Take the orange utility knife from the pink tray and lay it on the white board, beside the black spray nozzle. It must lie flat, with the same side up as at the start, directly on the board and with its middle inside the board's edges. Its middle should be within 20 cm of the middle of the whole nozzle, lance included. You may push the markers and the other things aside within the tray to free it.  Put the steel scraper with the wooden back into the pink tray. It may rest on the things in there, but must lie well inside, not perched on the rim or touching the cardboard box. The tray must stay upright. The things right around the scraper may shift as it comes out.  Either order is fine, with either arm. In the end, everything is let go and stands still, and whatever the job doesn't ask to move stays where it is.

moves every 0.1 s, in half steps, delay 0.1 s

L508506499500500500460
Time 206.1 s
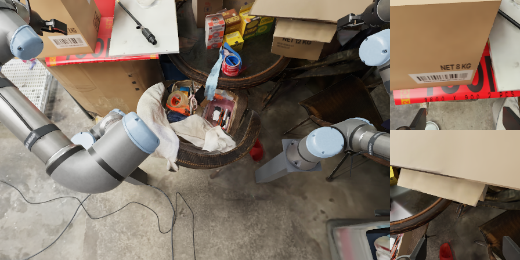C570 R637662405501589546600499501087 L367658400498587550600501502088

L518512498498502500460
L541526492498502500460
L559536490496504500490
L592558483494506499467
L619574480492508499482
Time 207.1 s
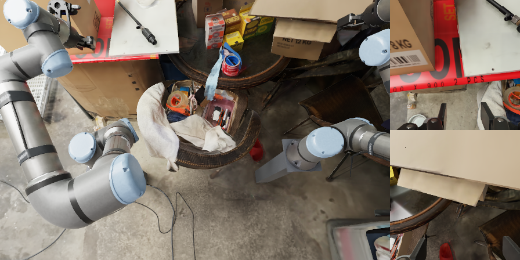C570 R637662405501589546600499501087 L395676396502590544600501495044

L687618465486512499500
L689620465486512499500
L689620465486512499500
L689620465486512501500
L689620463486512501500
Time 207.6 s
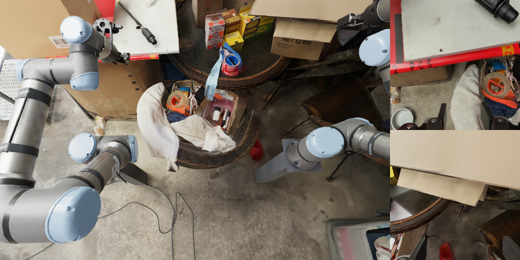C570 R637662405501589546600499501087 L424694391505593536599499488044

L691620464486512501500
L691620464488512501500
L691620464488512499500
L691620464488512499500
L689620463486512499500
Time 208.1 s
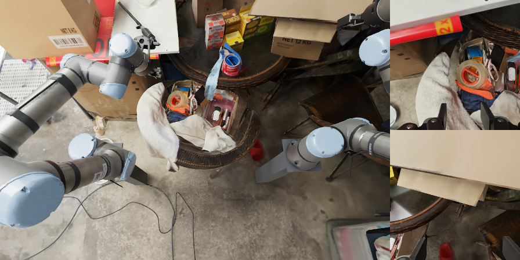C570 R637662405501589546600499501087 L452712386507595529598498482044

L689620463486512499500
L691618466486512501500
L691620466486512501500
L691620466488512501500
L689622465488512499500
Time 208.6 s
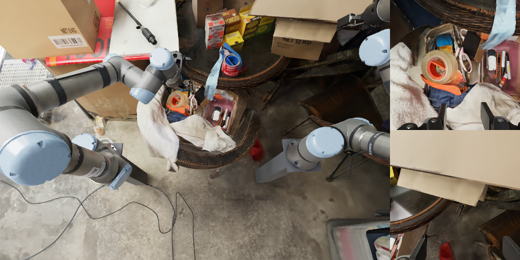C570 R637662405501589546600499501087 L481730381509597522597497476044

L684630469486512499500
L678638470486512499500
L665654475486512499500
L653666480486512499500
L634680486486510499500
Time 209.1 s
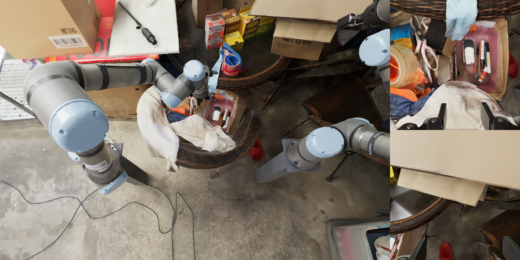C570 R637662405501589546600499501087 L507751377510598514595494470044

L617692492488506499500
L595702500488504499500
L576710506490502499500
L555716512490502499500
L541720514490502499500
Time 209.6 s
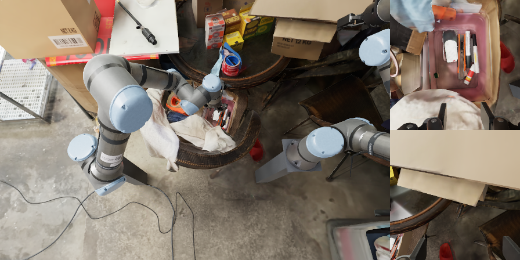C570 R637662405501589546600499501087 L523781377511599507594492468044

L530720517490502499500
L524718519492500499500
L520700518492500499500
L518682518494500499500
L514654516
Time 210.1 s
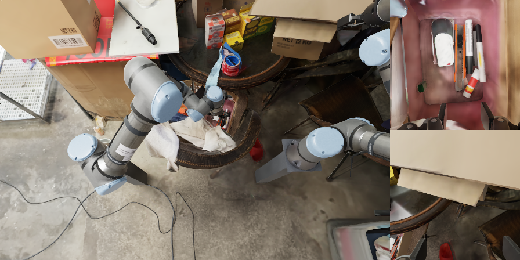C570 R637662405501589546600499501087 L527812379511599503594490468044

L513632513
L511602511
L509578509
L508552505
L504532504
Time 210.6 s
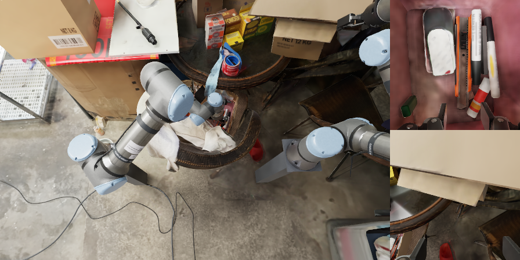C570 R637662405501589546600499501087 L529829381511599502594490468044

L502516502
L502508502
L502504502
hold
hold
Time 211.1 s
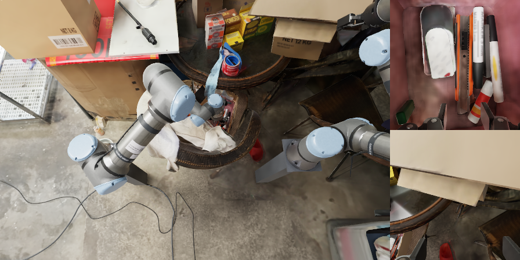C570 R637662405501589546600499501087 L529831381512599502594490468044

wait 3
L500508500498500500500
L500516500496500502500
L500522500494502501500
L500528498494502501500
L500522498494502501500
L500524498494500501500
L500526500494500503500
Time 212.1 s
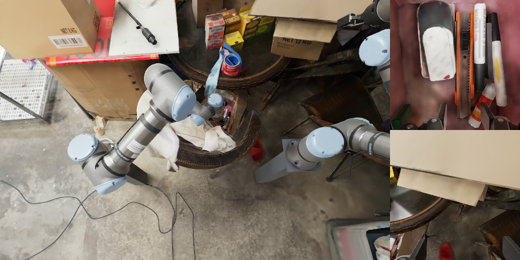C570 R637662405501589546600499501087 L529835381511599499594489467044

L500528500494500503500
L502530500494502503500
L502532500494502503500
L502532500494502503500
L502530500
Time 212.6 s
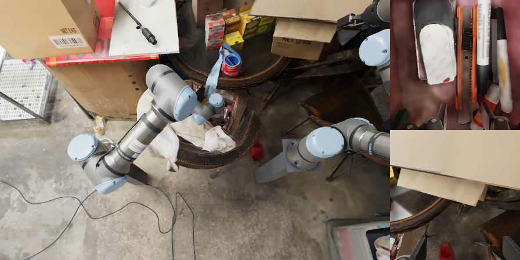C570 R637662405501589546600499501087 L530839381510599496594489467044

L500526498
L500522498
L500520498
L500520498
L500520498
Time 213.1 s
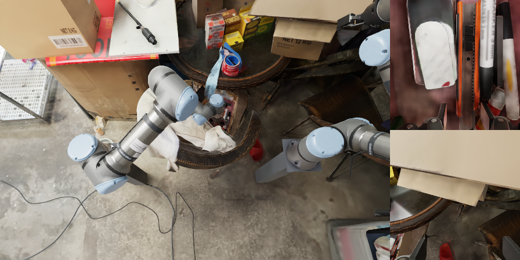C570 R637662405501589546600499501087 L530843381509599494594490467044

L502518498
L502518498
L502514498
L500510498
L500500500
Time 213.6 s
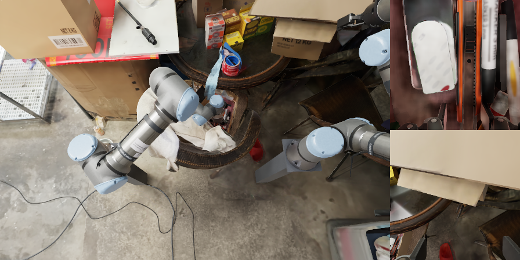C570 R637662405501589546600499501087 L530845382509599494594489467044

L500500500
L498498500
hold
L502498498500500500460
L504496496500500500460
L506496497500500500460
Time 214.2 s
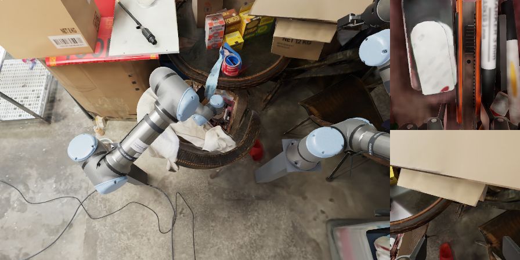C570 R637662405501589546600499501087 L530845382509599494594489467044

L506496497
L506496497500500500468
L504496498500500500472
L502488496500500500472
L500478496500500500472
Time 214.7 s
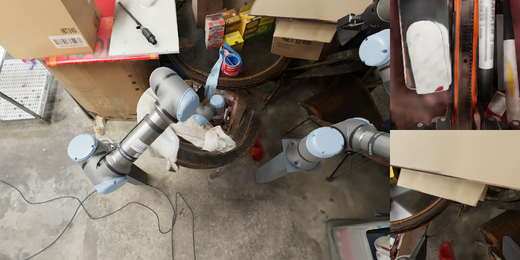C570 R637662405501589546600499501087 L531845381509599494594489467028

L499460492
L497446490
L493428485502500498490
L492416481504500498490
L487390474508498497490
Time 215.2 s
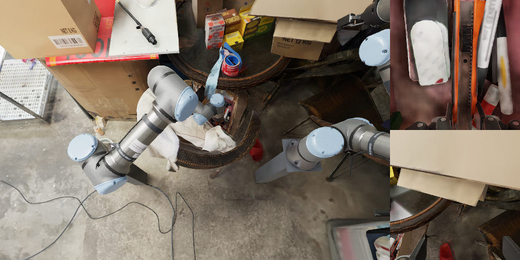C570 R637662405501589546600499501087 L530838380509599494594489467028

L483368468510498497490
L480346464513498495490
L478330461513498495490
L478310461508500497490
L478294460506500499490
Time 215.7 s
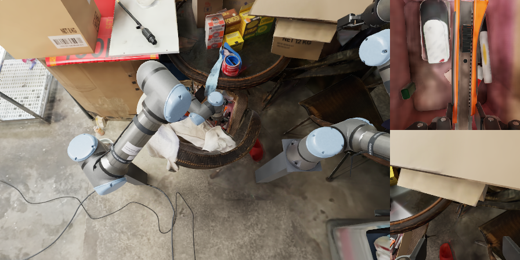C570 R637662405501589546600499501087 L528817375512599500594489467028

L474280463
L472272465
L462268476500494500490
L455266487500490500490
L443268502498482500490
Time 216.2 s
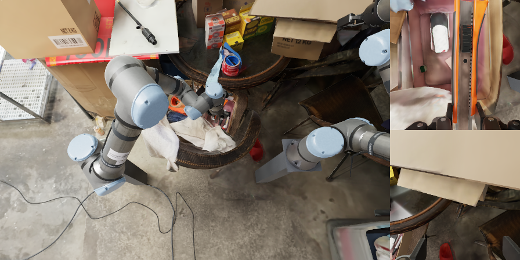C570 R637662405501589546600499501087 L524783371512599501594489468028

L434272517496476500490
L425276528496470500490
L420278538496468502490
L415280541496466502490
L415280547496466502490
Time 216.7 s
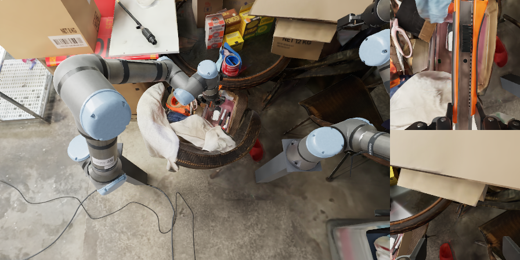C570 R637662405501589546600499501087 L514750375511599501598489482028

L415278547496466500490
L415280547494464499490
L412282551494464499490
L410284557494464499490
L404296574494462499490
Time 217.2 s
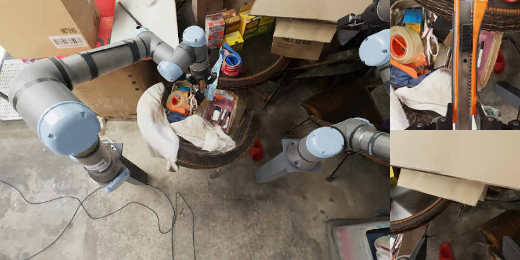C570 R637662405501589546600499501087 L501717383511599500599489500028

L398308594496460500490
L393338624496448500490
L388366647498436500490
L386404669498430500490
L386436685498426500490
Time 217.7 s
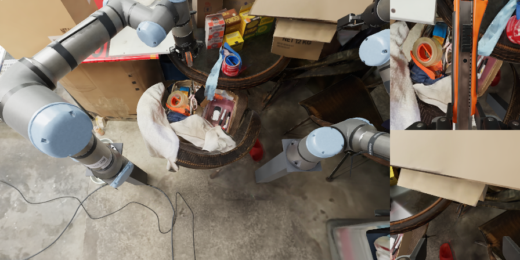C570 R637662405501589546600499501087 L486692401511599501596489526028

L387464697498426500490
L388480705500426500490
L390490706500426500490
L392496704500428500490
L402512683500434500490
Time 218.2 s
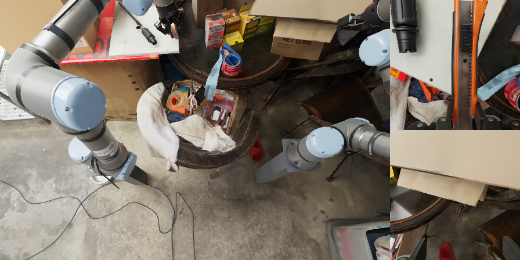C570 R637662405501589546600499501087 L470687431510599505579489561028

L415526662500440500490
L433552624500456500490
L448574593500472500490
L464590561500484500490
L474602537500492500490
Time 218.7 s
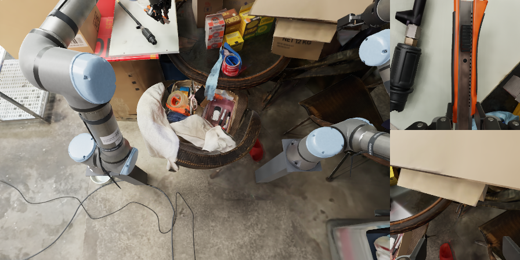C570 R637662405501589546600499501087 L459694452509599507562489578028

L482592520
L487576511
L491552505
L496532502
L498518500
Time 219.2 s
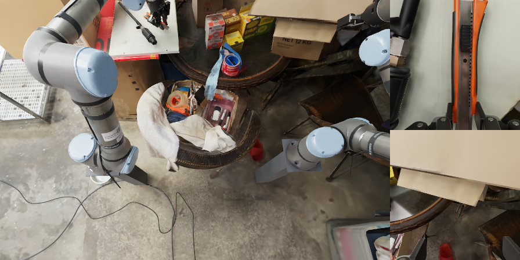C570 R637662405501589546600499501087 L457705455509599507560489579028

L498510500
L500504500
hold
hold
hold
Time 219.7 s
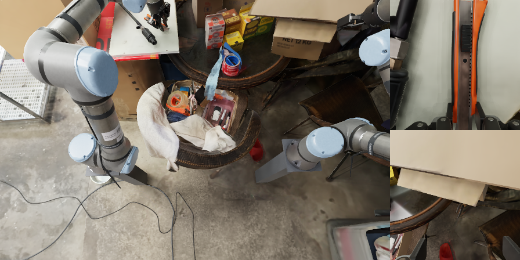C570 R637662405501589546600499501087 L456707455509599507560489579028

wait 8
L500502500
L500504500
L498506500
L498508500
L498510498
L498510498
L500510500
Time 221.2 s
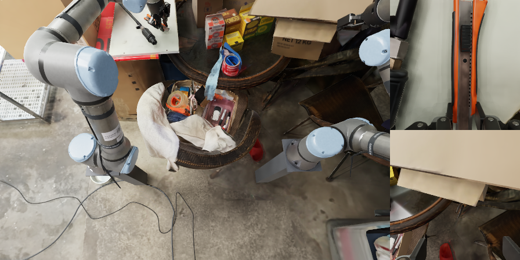C570 R637662405501589546600499501087 L456707455509599507560489579028

L500510500
L500510500
L500510500
L498512498
L500500500
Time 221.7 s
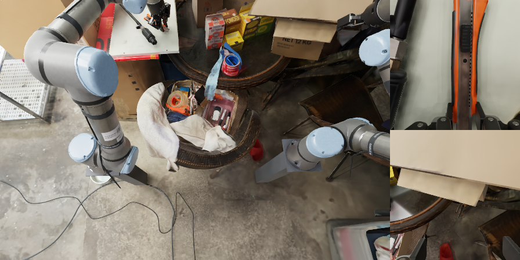C570 R637662405501589546600499501087 L457708455509599508560488579028

hold
L500498500
L500496500
hold
hold
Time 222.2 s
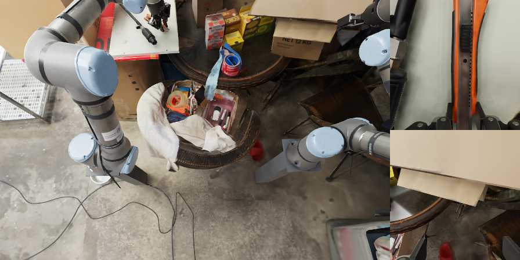C570 R637662405501589546600499501087 L457707455509599507560489579028

L500496500500500500519
L500494500500500500519
L500496500500500500519
L500496500500500500519
L500498500500500500517
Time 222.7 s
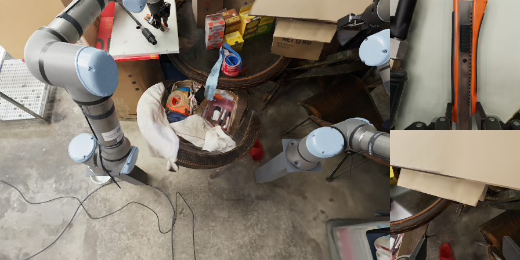C570 R637662405501589546600499501087 L457707455509599507560489579045

hold
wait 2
L500490498
L500480498
L501452494
L499424490
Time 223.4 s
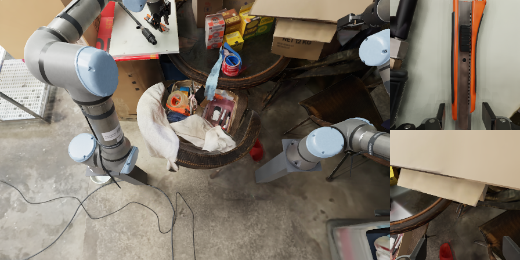C570 R637662405501589546600499501087 L457706455509599507560489579047

L507400473502498500500
L515382457502494500500
L539400418506478503500
L561422382508462503500
L582452348510446505500
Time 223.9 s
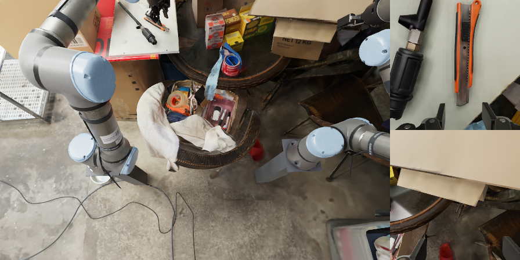C570 R637662405501589546600499501087 L460691448508599509556488582047

L595478323512438505500
L604492310512432505500
L607500302514430505500
L611514300513426507500
L613528301513422507500
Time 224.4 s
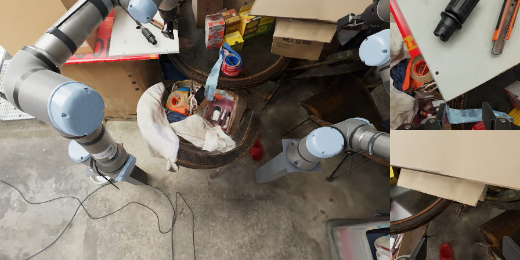C570 R637662405501589546600499501087 L475688421500599516526485595047

L611564319515418508500
L608596334515414508500
L598638373515418508500
L586674404515422508500
L572700443513428507500
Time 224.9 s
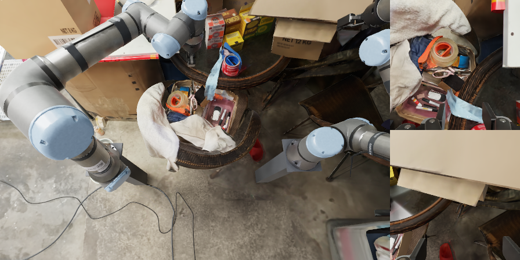C570 R637662405501589546600499501087 L491701396488597521485478596047

L559716470511432507500
L551726491511436507500
L546730503512438505500
L541734508512440505500
L539734510510442505500
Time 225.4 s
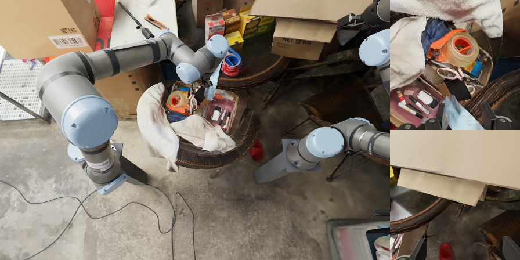C570 R637662405501589546600499501087 L500734394478595521454471584047

L535736514510444505500
L530736517510448505500
L524736523508458505500
L517736526506468505500
L509728527504476502500
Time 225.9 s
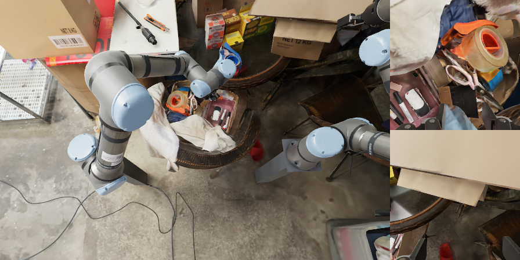C570 R637662405501589546600499501087 L505769396470594518434466567047

L503720528504482502500
L499694530502486502500
L497670530502488502500
L497642532502492500500
L496622536
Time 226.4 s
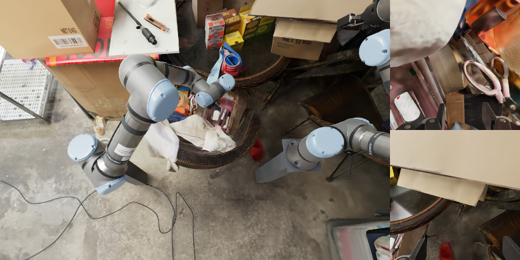C570 R637662405501589546600499501087 L506799401467593517429464561047

L499596532
L497574530
L498548520
L499530514
L499516508
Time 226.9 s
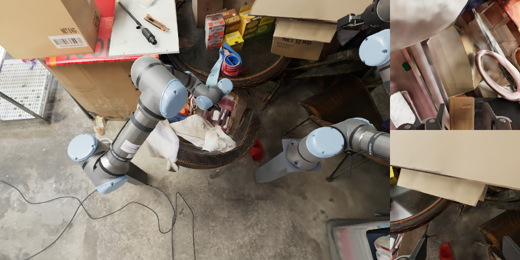C570 R637662405501589546600499501087 L506811405468593517429464560047

L498510504
L498506502
L498504502
hold
hold
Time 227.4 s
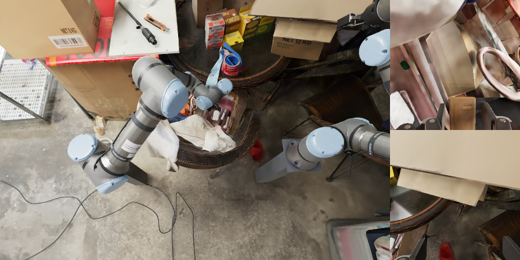C570 R637662405501589546600499501087 L506812405467593517429464560047

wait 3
L500502500
hold
L500504500
L500504502
L498506502
L498506502498498500500
L498506502
L498506502
L498506500
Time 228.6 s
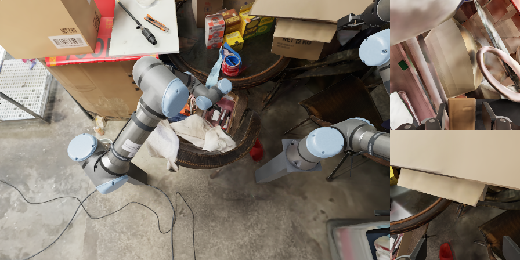C570 R637662405501589546600499501087 L505813406467593516428465560047

L498506500
L498508500
L498506500
L498508500
L498506500
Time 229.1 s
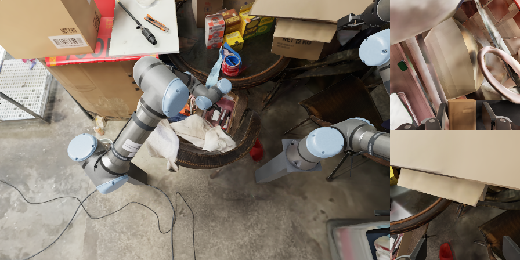C570 R637662405501589546600499501087 L505814406467593516428465560047

L498506500
L498506500
L498508500
L498506498
L496508498
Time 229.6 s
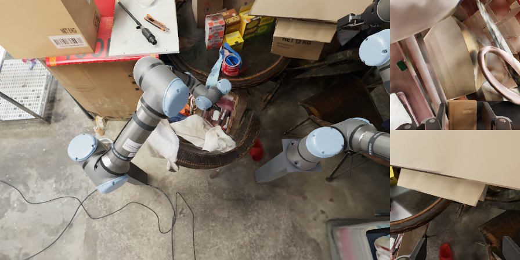C570 R637662405501589546600499501087 L505814406468593516428465560047

L500500500
hold
L500498500
L500496498
hold
L500496498
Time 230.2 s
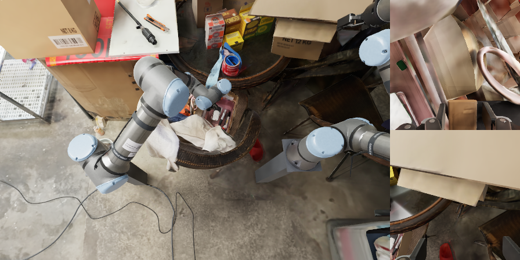C570 R637662405501589546600499501087 L505814406467593516428465560047

L500494498
L502494498
L502494500
L502496500
L502496500
L502496500
hold
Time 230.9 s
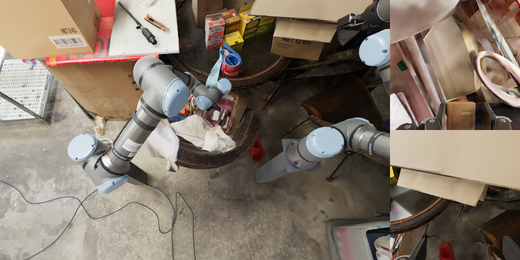C570 R637662405501589546600499501087 L505814406467593515428465560047

hold
hold
L500502500500500500478
L500502500500500500478
L500502500500500500478
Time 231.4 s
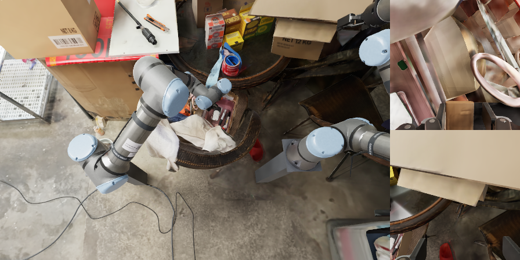C570 R637662405501589546600499501087 L505814406467593516428465560047

hold
L500502500500500500489
L498502498
hold
hold
